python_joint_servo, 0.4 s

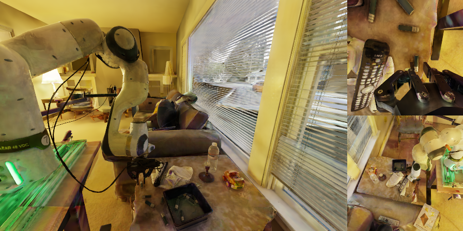R joints 31 62 -16 -131 -51 198 -17, 348 139 27, -1 0 -100, -100 -1 1, 29. Camera 357 -489 587, 24 93 -28, 97 -25 2
arm.servo_j([0.540, 1.078, -0.287, -2.279, -0.893, 3.448, -0.297])
arm.gripper.move(0.029)

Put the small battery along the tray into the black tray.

arm.servo_j([0.536, 1.119, -0.288, -2.245, -0.892, 3.466, -0.305])
arm.gripper.move(0.028)
